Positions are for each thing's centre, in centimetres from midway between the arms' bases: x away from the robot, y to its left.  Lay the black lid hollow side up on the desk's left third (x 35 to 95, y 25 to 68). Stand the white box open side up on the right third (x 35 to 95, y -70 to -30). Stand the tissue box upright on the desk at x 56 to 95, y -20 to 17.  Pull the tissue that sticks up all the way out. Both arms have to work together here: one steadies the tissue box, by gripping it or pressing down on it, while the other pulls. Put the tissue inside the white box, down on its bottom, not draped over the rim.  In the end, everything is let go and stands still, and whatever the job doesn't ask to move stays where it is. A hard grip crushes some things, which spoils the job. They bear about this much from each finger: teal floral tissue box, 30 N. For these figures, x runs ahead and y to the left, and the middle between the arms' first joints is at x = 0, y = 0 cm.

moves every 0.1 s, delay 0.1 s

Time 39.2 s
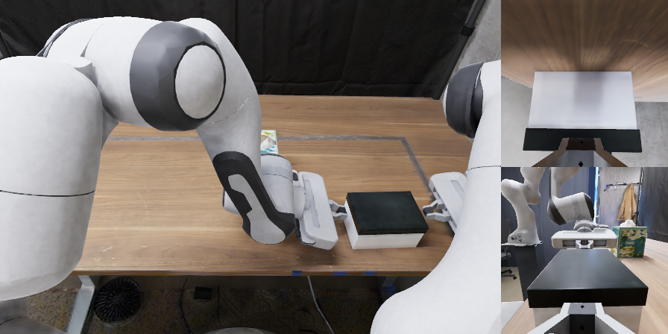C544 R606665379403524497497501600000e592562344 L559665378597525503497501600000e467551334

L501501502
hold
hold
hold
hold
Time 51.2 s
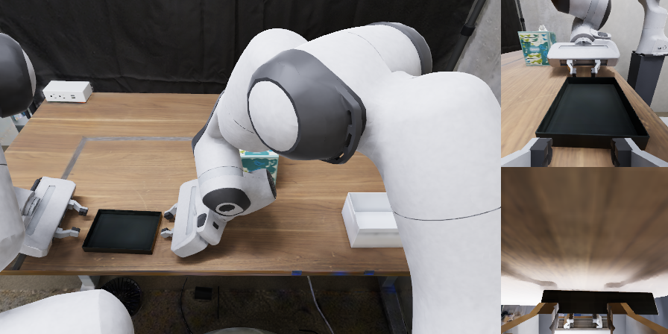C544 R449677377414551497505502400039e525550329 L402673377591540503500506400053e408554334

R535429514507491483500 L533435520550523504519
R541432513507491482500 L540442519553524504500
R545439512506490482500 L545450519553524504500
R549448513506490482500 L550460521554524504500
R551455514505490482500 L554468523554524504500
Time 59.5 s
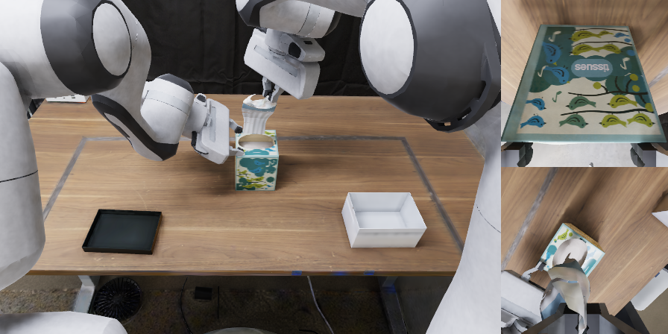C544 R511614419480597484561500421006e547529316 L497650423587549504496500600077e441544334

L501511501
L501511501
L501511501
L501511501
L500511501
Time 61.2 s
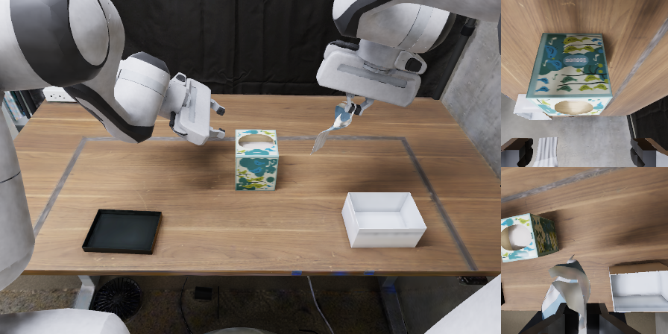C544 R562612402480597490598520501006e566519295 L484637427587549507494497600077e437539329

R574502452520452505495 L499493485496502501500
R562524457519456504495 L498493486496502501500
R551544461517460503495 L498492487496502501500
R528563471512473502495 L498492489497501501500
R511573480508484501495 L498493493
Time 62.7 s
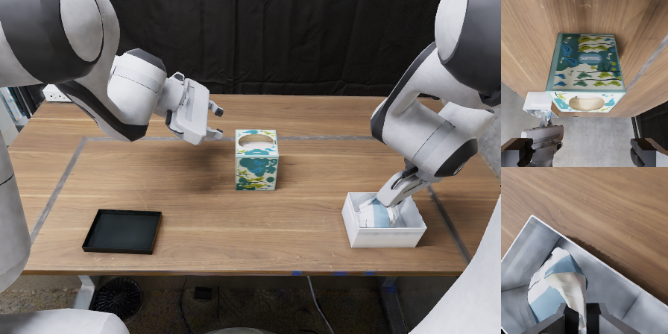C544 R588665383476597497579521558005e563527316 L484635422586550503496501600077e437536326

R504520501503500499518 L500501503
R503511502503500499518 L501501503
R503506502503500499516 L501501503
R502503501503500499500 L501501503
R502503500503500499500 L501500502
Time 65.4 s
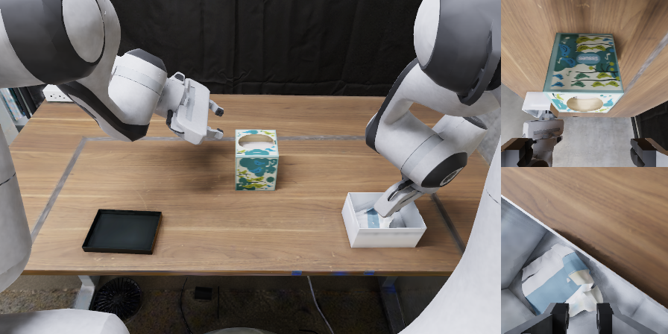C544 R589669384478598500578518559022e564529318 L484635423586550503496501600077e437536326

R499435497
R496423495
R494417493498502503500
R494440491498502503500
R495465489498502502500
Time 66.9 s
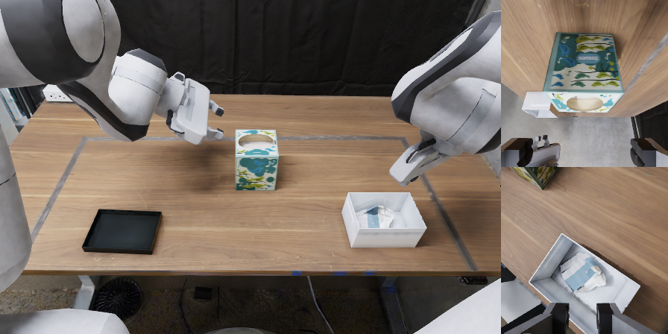C544 R588642383477597500579519559022e571519295 L484635423587550504496501600077e437536326

R501500503
R501500502
hold
hold
hold
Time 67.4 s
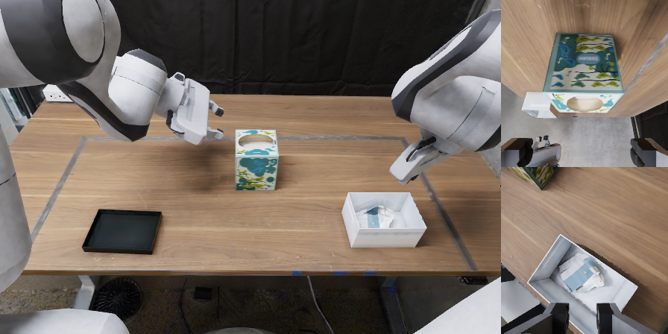C544 R589642383477597499579519559022e570519295 L484635423586550504495501600077e437536326

hold
hold
hold
hold
hold
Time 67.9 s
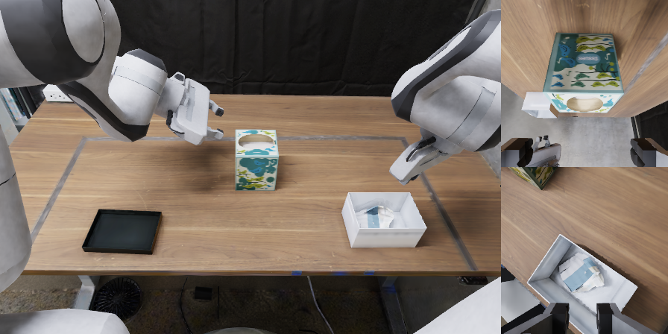C544 R589642383477597499579519559022e570519295 L484635423586550504495500600077e437536326

hold
hold
hold
hold
hold
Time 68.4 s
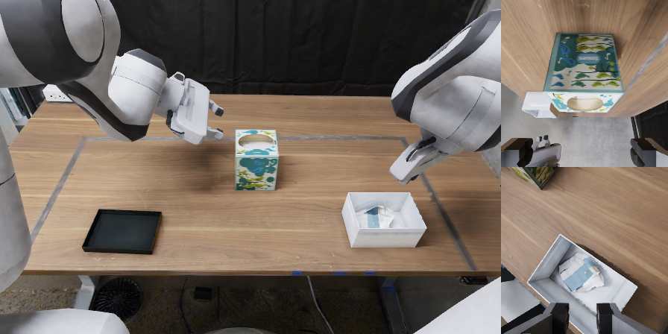C544 R589642383477597499579519559022e570519295 L484635423586550504495500600077e437536326

hold
hold
hold
hold
hold
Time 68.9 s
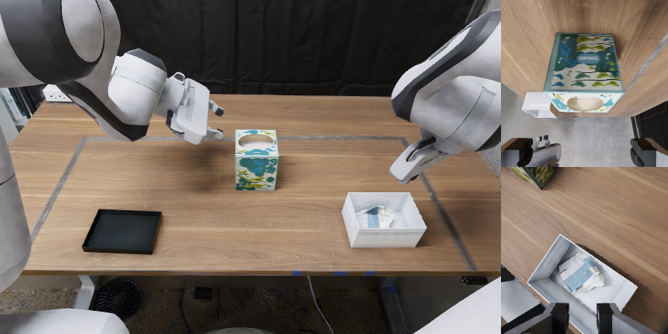C544 R589642383477597499579519559022e570519295 L484635423586550504495500600077e437536326

done
